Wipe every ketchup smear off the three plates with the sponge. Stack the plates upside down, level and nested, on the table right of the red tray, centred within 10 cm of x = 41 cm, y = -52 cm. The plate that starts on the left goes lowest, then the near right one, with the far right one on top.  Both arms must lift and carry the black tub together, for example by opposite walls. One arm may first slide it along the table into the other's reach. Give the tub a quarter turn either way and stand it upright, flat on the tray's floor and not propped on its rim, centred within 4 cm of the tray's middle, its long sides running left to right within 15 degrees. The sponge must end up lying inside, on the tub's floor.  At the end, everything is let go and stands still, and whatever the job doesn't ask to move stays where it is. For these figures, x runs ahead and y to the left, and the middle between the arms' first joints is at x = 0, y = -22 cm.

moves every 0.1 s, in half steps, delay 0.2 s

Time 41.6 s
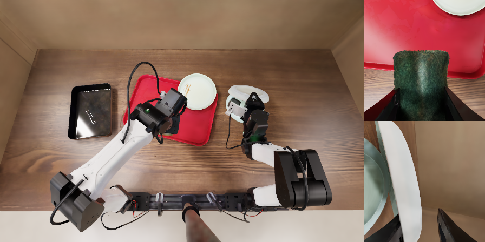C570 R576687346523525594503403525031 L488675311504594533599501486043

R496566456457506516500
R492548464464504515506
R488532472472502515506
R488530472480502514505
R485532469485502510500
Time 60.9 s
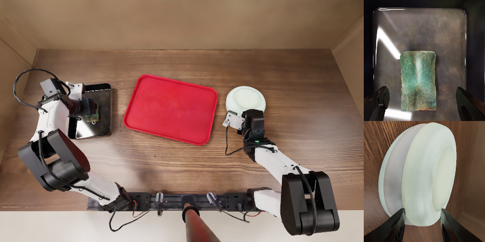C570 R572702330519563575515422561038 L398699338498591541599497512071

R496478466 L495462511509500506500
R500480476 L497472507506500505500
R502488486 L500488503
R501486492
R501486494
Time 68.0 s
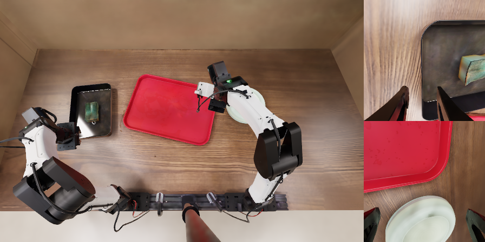C570 R542695350510591539523459588092 L395698303498597523487477596030

R504502488
R503502490
R501502494
hold
hold
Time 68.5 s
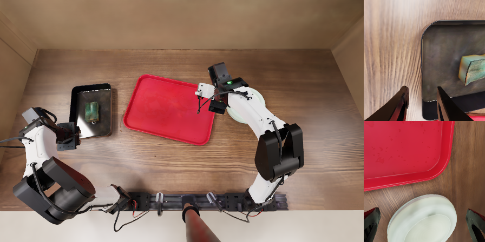C570 R542695348510591539523459588092 L395698303498597523487477596030

hold
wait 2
R491498504501500502500 L500508500
R483496507502502503500 L501518502
R463492514504504509500 L501534504
R449488524506506515500 L500548507
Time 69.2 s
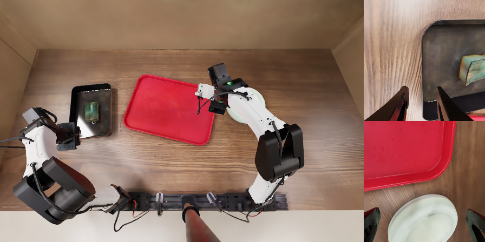C570 R541695348510591539523459589092 L395699303498597523487477596030

R433484533508506519500 L503554508
R425488536508506521500 L505560507494500495500
R420502532505506524493 L505554504494500495500
R420508529502508523493 L505544504494500495500
R419506528500508524493 L507530503495500496500
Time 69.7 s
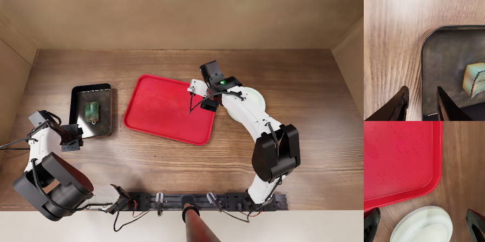C570 R532691351504589545527456585090 L394706305496597525487475596030

R416504527500508524500 L505524504
R414504524501506526495 L507520503
R415506521500506524500 L507518503
R415510518499506526495 L507518503495502496500
R415510518496506525500 L507518503
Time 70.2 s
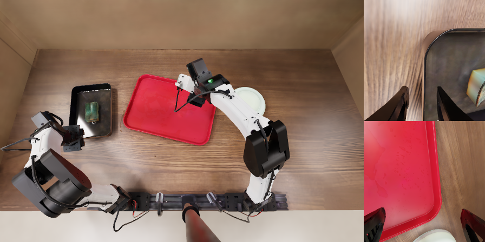C570 R515689355492587549537457583079 L394709305497597524486475596030

R416512516496506525495 L504512502
R413512512496506525500 L500504503
R414512510496506525495 L500500503500500500470
R413512508496506525500 L500500503501500502470
R413514505494504526495 L498496501500502500491
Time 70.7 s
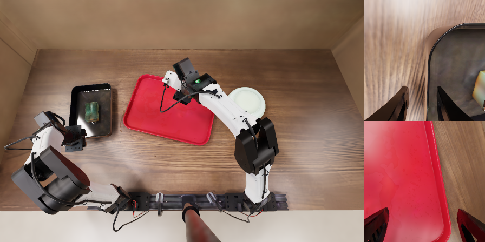C570 R499688356481585550544462581071 L395711305498597523486477596009

R415516504493504525500 L499496496
R414518500490504524495 L496492491500504500500
R416518499490504524500 L491490484
R414518497491504526495 L490490473500512500498
R415520494490504524500 L486490463500516500498
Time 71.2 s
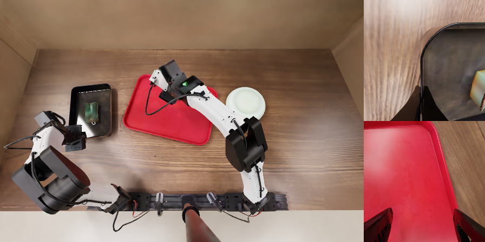C570 R485688355471582549550469581064 L394711305498597523486477596003

R415522491489502523495 L482490454503518500498
R414524490489502523500 L481490449503520500498
R416524489489502523495 L482490444503524500498
R416524486489502523500 L482490444504528502498
R418524482487502524495 L482490444504532502498
